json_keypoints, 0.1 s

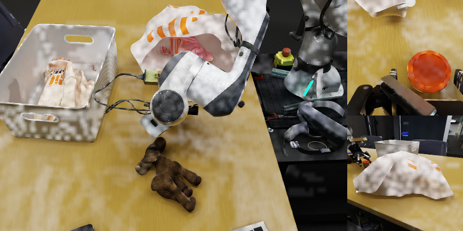R 504 248 34, -6 -67 -74, -100 9 -1, 77. Camera 510 928 764, 0 -67 -74, -100 0 0
{"arm": {"points": [511.0, 327.5, 123.3, 552.6, 243.0, 34.5, 455.9, 252.1, 33.7]}}

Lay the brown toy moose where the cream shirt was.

{"arm": {"points": [508.3, 326.1, 125.6, 549.0, 241.2, 36.9, 453.0, 249.8, 36.9]}}
